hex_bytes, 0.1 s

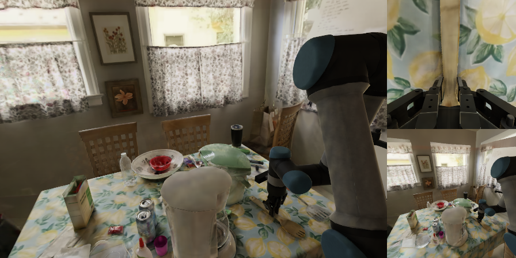R 312 667 681, 0 100 0, 86 1 51, 20. Camera 693, -2 36 93, 100 6 0

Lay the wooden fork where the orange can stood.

8058028018057F97F3740
